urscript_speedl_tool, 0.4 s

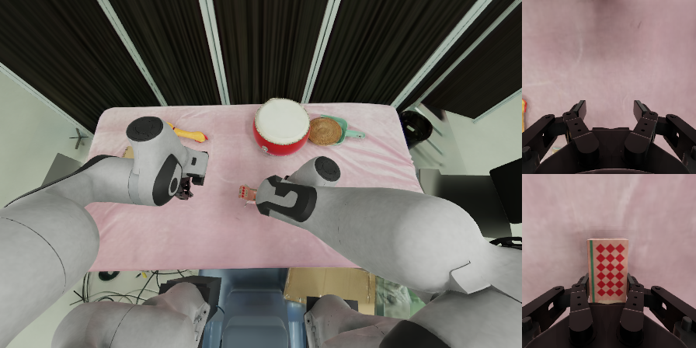R 78 795 213, -26 97 2, -9 0 -100, 44. L -224 699 243, 0 100 0, -9 0 -100, 68. Camera 857, 1 93 37, 100 -1 0

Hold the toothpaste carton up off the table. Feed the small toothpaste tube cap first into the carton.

speedl(in_tool([0.007, 0.001, 0.034, 0.00, 0.44, -0.01]), a=5) # right
rq_move(242) # right
speedl(in_tool([0.000, 0.000, 0.000, 0.00, 0.00, 0.00]), a=5) # left
rq_move(50) # left
